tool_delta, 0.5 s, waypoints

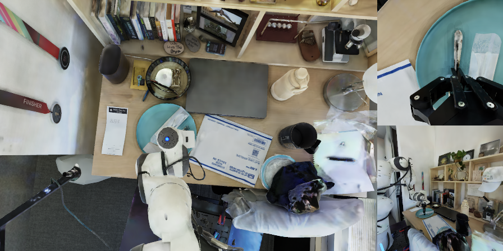R -66 1260 49, 0 100 0, -73 0 69, 8. Camera 1285, 0 100 9, 100 0 0

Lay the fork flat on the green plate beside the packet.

R498500500500500500497
